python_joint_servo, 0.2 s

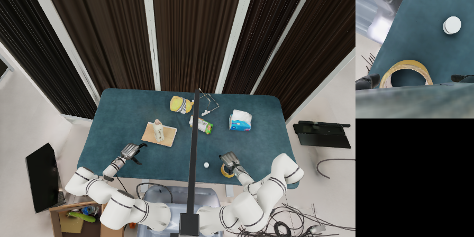R joints 44 -72 -14 -110 -51 66 -48, 331 -248 77, -8 16 -98, 89 45 0, 96, tips -21 66 145, -27 150 146, -30 75 86, -44 81 72, -61 76 63. L joints -28 -85 6 -62 95 69 -23, 368 262 90, 3 -75 -66, 96 -17 24, 102, tips 10 62 149, 17 155 151, 27 75 91, 37 80 75, 56 79 69. Camera -118 17 1271, 55 3 -84, 6 -100 0
right.servo_j([0.771, -1.257, -0.253, -1.917, -0.894, 1.149, -0.844])
right.gripper.move(0.096)
right.move_thumb(-0.021, 0.066, 0.145)
right.move_index(-0.027, 0.150, 0.146)
right.move_middle(-0.030, 0.075, 0.086)
right.move_ring(-0.044, 0.081, 0.072)
right.move_little(-0.061, 0.076, 0.063)
left.servo_j([-0.485, -1.476, 0.103, -1.080, 1.660, 1.211, -0.408])
left.gripper.move(0.102)
left.move_thumb(0.010, 0.062, 0.149)
left.move_index(0.017, 0.155, 0.151)
left.move_middle(0.027, 0.075, 0.091)
left.move_ring(0.037, 0.080, 0.075)
left.move_little(0.056, 0.079, 0.069)

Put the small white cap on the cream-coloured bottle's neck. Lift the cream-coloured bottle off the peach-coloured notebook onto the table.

right.servo_j([0.816, -1.294, -0.226, -1.936, -0.841, 1.146, -0.880])
right.gripper.move(0.102)
left.servo_j([-0.503, -1.471, 0.074, -1.109, 1.610, 1.173, -0.428])
